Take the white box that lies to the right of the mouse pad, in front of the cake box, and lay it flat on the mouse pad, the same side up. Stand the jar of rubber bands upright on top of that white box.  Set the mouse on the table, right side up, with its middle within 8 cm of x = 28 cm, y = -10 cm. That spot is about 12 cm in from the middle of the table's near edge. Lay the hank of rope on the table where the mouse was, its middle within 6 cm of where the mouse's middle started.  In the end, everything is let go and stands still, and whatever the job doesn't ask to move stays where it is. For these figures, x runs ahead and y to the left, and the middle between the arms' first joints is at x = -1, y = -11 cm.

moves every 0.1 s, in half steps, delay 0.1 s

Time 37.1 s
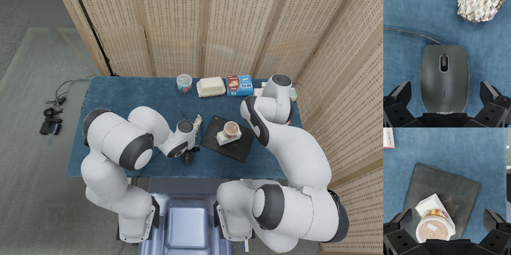C563 R582740377500600500486500401085e565641263 L496793361500600501599500514085e448641309

L505410518
L509408529
L510448522
L502490503
L499514494
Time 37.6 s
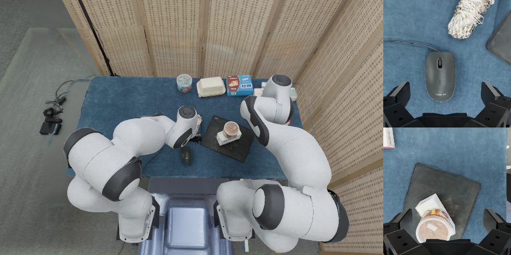C563 R582740377500600500486500401085e565641263 L497776365500600500599500514085e444637294

L502504499
hold
hold
hold
L506498506500504500500e502502508
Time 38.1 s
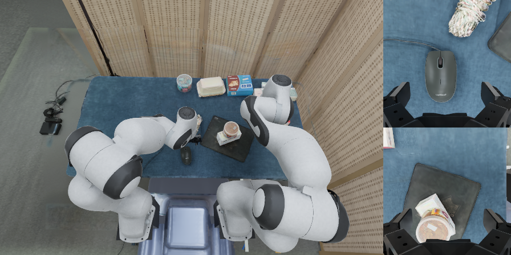C563 R582740377500600500486500401085e565641263 L497777365500600500599500513085e445638297

L523494529498514497500e505504529
L542490559497526495500e513510557
L552492590495534496500e523518583
L546498607496540497500e532526590
L537504617499542498500e537532587
